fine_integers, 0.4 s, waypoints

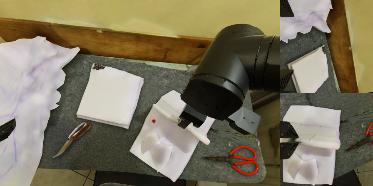R 311 -120 188, 4 -2 -100, -90 42 -4, 9. L 266 442 238, 73 -32 -60, -41 -91 0, 108. Camera 157 12 758, 38 4 -92, 11 -99 0
31054,-11952,18835,-16718,26289,-576,911,26555,44233,23803,26005,-5533,13002,10780

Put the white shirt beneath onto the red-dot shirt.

23078,-8162,11261,-17148,26985,1540,0,26555,44234,23803,26005,-5533,13002,10780
